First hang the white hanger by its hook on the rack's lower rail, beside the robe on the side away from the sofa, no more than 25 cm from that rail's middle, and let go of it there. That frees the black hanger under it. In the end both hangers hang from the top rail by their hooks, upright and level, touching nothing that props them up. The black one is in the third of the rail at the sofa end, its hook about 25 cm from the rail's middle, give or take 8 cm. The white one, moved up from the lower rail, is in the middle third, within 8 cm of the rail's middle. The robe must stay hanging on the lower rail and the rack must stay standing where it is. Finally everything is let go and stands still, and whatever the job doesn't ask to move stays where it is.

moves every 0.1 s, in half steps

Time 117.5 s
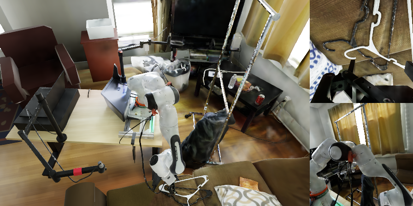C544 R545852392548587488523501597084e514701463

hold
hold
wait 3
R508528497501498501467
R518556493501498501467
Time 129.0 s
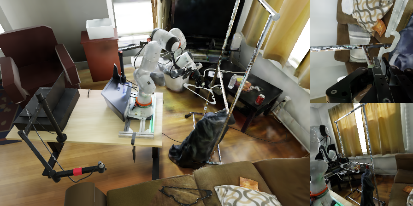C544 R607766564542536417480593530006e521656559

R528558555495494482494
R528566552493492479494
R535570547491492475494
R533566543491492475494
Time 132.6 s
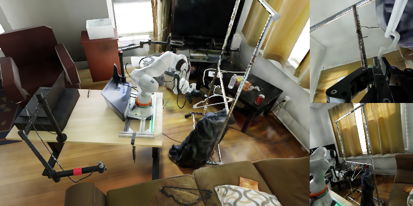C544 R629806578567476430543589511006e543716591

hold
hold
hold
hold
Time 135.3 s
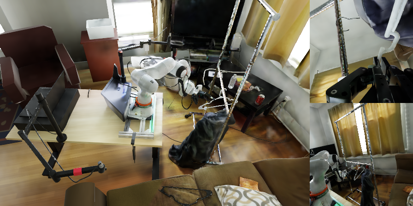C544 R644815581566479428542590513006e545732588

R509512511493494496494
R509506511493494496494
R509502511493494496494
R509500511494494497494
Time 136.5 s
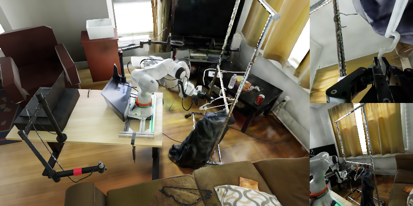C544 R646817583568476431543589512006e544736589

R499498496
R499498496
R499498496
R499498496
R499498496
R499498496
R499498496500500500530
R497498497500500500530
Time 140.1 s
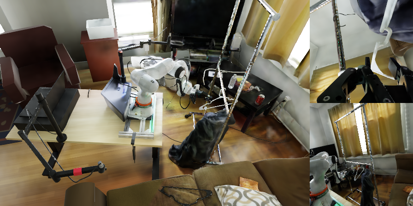C544 R640819589569480431541590514036e542735591

R396508533496506496500
R389482518506512503500
R383456504517520511500
R394426484524528518500
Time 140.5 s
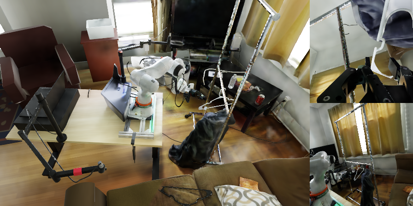C544 R624821593566486427538591517036e538729595

R409402468530532523500
R427394441530536526510
R440400415530538529510
R456420396527536529516
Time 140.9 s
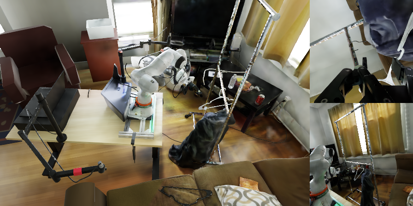C544 R615808588553504415532591525046e541707590

R464436388523536528508
R470454402517530525507
R474466406516528524509
R477474409513526524509
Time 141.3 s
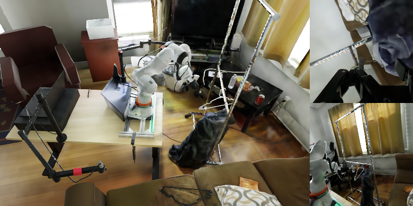C544 R613801575540517410529591530056e543692581

R478476410513526524507
R483478406515526525508
R485480403516526524508
R487480401516526524507
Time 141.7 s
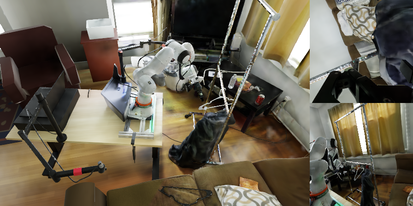C544 R611798560524528407524591533071e545684571

R487484427513520518500
R487488427513520518508
R486492425515520520508
R486494414516522521508
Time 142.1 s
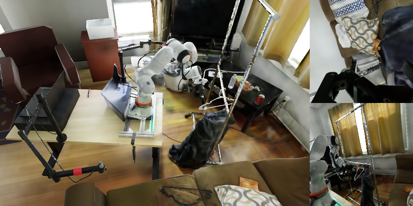C544 R610796548513535407522590537079e545678563

R490494429513516518500
R490494424514516517500
R487496421516516518500
R483498411517518519500
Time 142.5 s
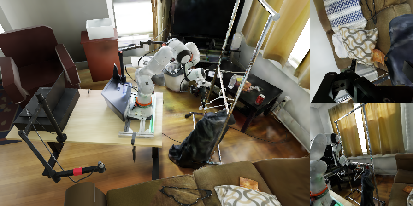C544 R609797536503542409520589542079e545674556

R487496430514514517500
R486498425516514515505
R483500425519514515505
R479502416520516517500
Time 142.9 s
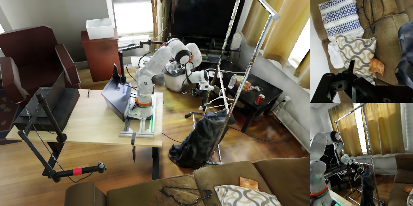C544 R607797525494549413518586547084e544671549

R483500431514514514500
R482500427517514514500
R479504427519512512500
R476508418523514514500
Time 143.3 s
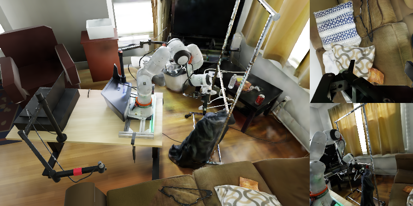C544 R604799513486555417518583552084e543668543

R480504434517510511500
R479504430520512511500
R476508430520510511500
R472510423523512511500
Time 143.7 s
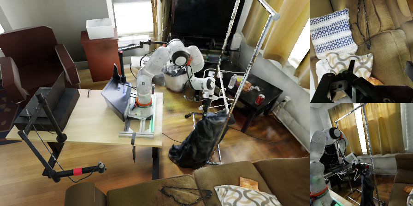C544 R600801502479561424518579558084e541666537

R478506437519510510500
R476508433520510508500
R475510431523508508500
R472514423524510507500
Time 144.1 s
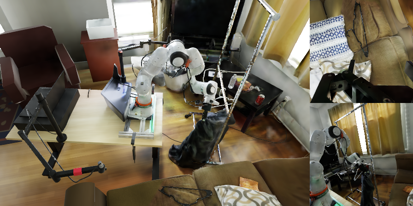C544 R596803492474567431520574564084e539665531

R476510435520508505500
R476512433521508504500
R475514431524508504500
R470518424526508502500
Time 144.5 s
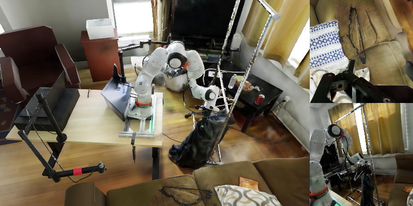C544 R592806481470574439522567570084e538664525

R476512435520506502500
R475512431521506501500
R475516431521506501500
R473520424524506501500
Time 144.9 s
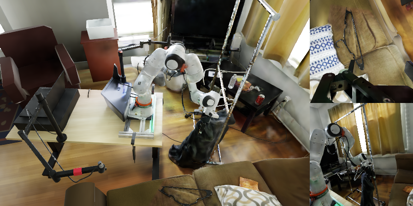C544 R588809471468579448526560576084e536663519

R479514435520504500500
R479518430518504498500
R479524427520504497500
R476530418521504495500
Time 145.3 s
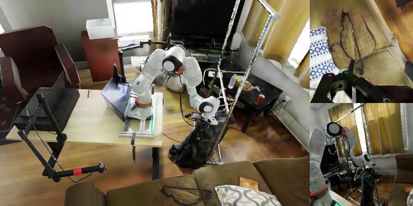C544 R583812462469585457530552580084e534663513

R482526432517502497500
R480532425517502497500
R482538424518502495500
R480544417520502494500
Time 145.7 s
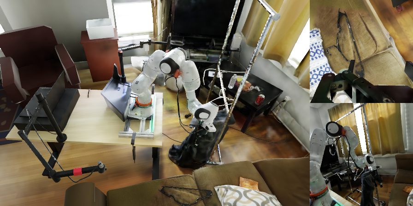C544 R579815452472589465534544583084e532664507

R487538427515500495500
R487540418513500496500
R488542414511500494500
R488546405513500493500
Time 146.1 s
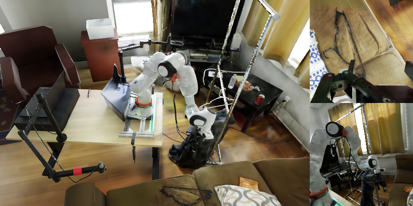C544 R574819443475593472537536586084e530666501

R493542418511498494500
R488546414510498493500
R487548413510498493500
R483554406510498490500
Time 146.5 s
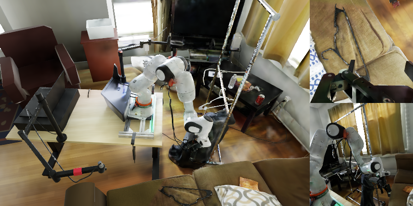C544 R571823433480595477539530587084e529670494

R489546420507498493500
R486550417508498491500
R484554415508496491500
R483560408510496487500
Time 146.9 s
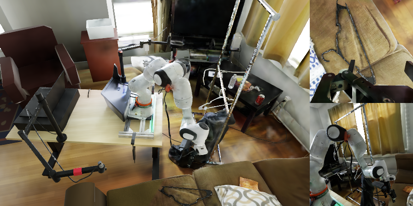C544 R566828424485597480541524588084e526674486

R489552422507496490500
R483556420507496490500
R483560420507496487500
R480564414507496484500
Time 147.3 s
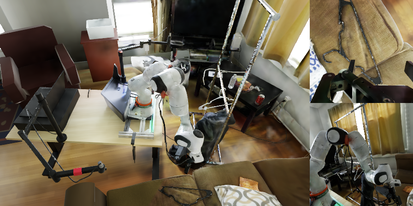C544 R562833414492598483543519588084e522679478

R484556427505496489500
R479558421504498487500
R479558418502498483500
R476562413502498480500
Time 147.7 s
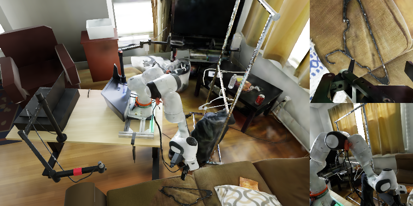C544 R557838405499599485545514588084e515685471

R477556425501498484500
R473558421501498482500
R472560420500498480500
R471560417500498477500
